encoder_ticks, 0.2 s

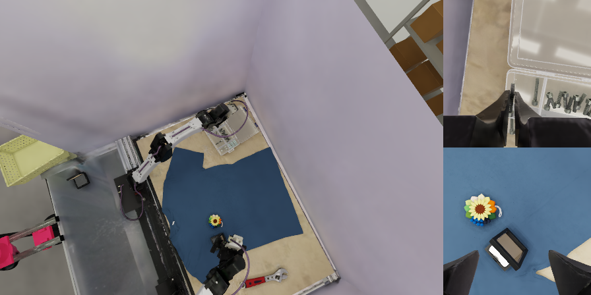R joints 15 85 66 -36 -23 -22, 330 -159 140, 39 51 -77, 73 -68 -9, 89. L joints 12 143 130 -45 -11 4, 564 460 59, 47 29 -83, 25 -95 -20, 5. Camera 385 24 1313, 10 21 -97, 91 -41 0
2220,3018,2797,1637,1785,1794,89,2189,3669,3530,1538,1922,2089,5

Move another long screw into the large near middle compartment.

2220,3018,2797,1637,1785,1794,89,2182,3650,3577,1482,1931,2084,0
